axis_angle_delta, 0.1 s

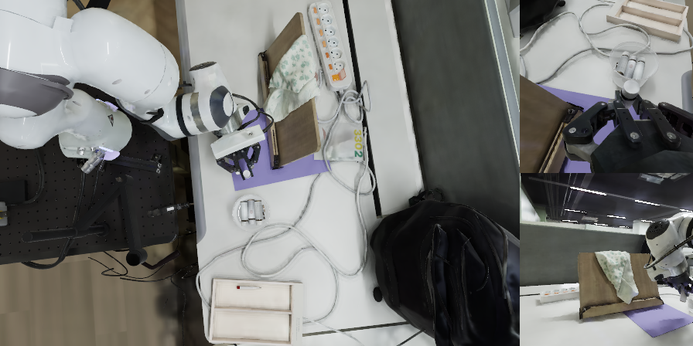R 409 -194 105, 20 -70 -68, -96 -27 0, 23. Camera 435 -314 1084, 1 12 -99, 99 -12 0

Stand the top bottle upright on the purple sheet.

position: -0.1 1.3 -2.4; rotation: -0.94 -0.35 0.06 1.2; gripper: 0.0
